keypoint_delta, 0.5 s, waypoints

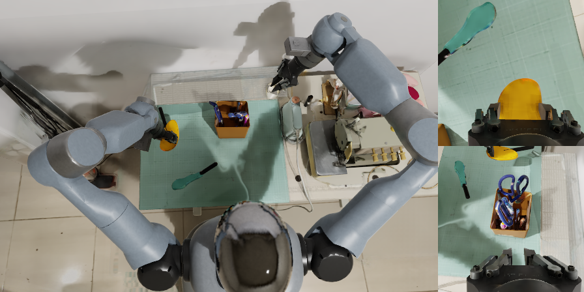R 172 967 502, -37 93 -4, -12 0 99, 18. L -213 1187 386, 13 99 6, -96 11 26, 58. Camera 1267, -1 96 29, 100 1 0

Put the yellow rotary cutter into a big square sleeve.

R500500500501500496500500504 L464481437624478513534456575
